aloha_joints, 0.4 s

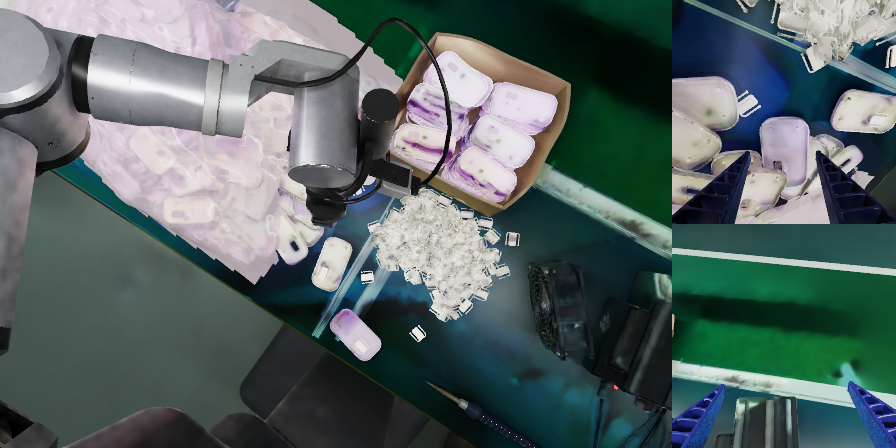R joints 1 -48 -13 -127 -50 60 -85, 442 -322 244, 80 20 -57, 26 -97 2, 103. L joints -66 55 -82 -94 86 72 96, 273 196 42, -26 -3 -97, -85 -48 24, 58. Camera 318 46 754, -10 17 -98, 57 -80 -19
[-1.160, 0.953, -1.439, -1.644, 1.498, 1.260, 1.674, 0.56, 0.014, -0.843, -0.229, -2.224, -0.870, 1.054, -1.480, 1.00]

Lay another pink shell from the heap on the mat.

[-1.140, 0.935, -1.460, -1.653, 1.441, 1.226, 1.630, 0.57, 0.014, -0.843, -0.229, -2.224, -0.870, 1.054, -1.480, 1.00]
